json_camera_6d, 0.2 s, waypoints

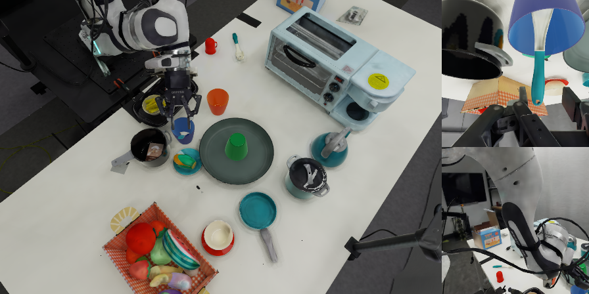R -122 -65 867, 4 97 26, 100 -5 3, 44. Camera 880, 1 -45 -89
{"arm": {"position": [-0.122, -0.065, 0.867], "rotation": [-0.046, -0.256, 0.966, 0.998, -0.049, 0.034], "gripper": 0.044}}

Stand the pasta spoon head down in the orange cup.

{"arm": {"position": [-0.123, -0.104, 0.862], "rotation": [-0.049, -0.254, 0.966, 0.998, -0.053, 0.037], "gripper": 0.045}}
